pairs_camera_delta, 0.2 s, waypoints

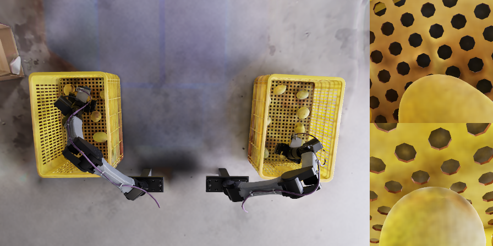R 544 168 1491, -8 14 99, 91 41 1, 82. L -529 -137 1446, -1 -54 84, 93 31 21, 83. Camera 1500, 0 14 -99

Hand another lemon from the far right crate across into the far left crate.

R: position x=+4 y=-1 z=+6 rotation rx=+0.8 ry=+1.8 rz=-0.8 grip=-6 | L: position x=+0 y=+0 z=+0 rotation rx=-0.1 ry=+0.1 rz=+0.0 grip=+1
